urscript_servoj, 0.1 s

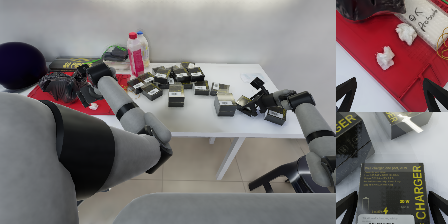R joints -16 26 7 -74 -12 20 -64, 636 -314 22, 50 50 -71, 71 -71 0, 90. L joints -19 -29 41 -98 -31 63 4, 605 369 95, 48 44 -76, 67 -75 -1, 84. Torso joints 679. Base. Camera 64 63 562, 70 0 -72, 0 -100 0
servoj([-0.2833, 0.4509, 0.1176, -1.2977, -0.2120, 0.3573, -1.1240]) # right
rq_move(1) # right
servoj([-0.3327, -0.5044, 0.7116, -1.7110, -0.5390, 1.0988, 0.0770]) # left
rq_move(16) # left
set_torso([0.679])
set_base([0.000, 0.000, 0.0000])

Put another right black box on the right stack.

servoj([-0.2833, 0.4507, 0.1175, -1.2977, -0.2120, 0.3564, -1.1227]) # right
rq_move(7) # right
rq_move(14) # left
